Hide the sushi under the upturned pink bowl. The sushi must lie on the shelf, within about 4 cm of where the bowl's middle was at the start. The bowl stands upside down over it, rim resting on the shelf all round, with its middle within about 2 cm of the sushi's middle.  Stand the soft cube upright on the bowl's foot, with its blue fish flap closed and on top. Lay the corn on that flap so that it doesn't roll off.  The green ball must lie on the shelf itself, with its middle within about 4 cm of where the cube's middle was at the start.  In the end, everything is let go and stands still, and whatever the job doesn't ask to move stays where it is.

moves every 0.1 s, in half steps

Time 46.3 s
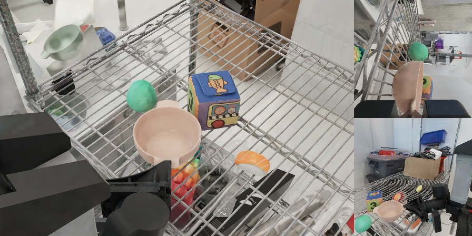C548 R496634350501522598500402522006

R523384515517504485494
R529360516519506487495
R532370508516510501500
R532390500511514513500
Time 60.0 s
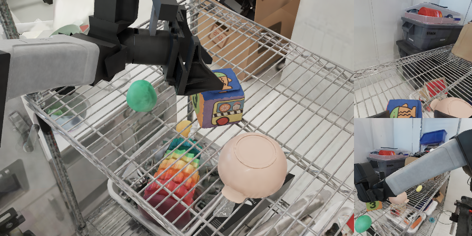C548 R517618386596521516519490402073

R500520502
R500520500
R500518500
R500518500
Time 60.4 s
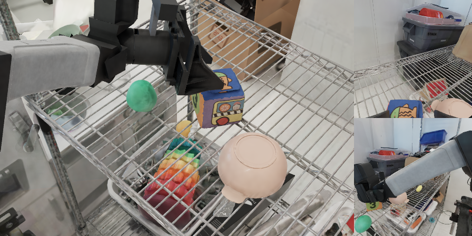C548 R518618387596521517520489403073

R500518500
R500512498
hold
hold
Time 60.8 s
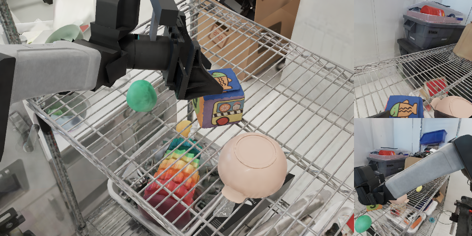C548 R517621386596522517520487403073

R500496500
R500496500
R500496500
R500496500
R500496500
R500496500
R500496500
R500496500
R504500508502502500500
R507504514504502498500
R509510520
R509528516500502500500
